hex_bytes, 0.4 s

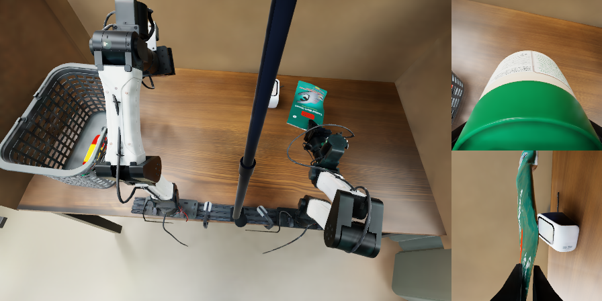R 345 706 493, -3 18 98, -6 98 -18, 10. L -183 464 514, 1 76 65, 99 -9 9, 66. Camera 881, 2 88 47, 100 -2 0

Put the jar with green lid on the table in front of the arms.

800800800800800800FFF797A418546D67C195EC12
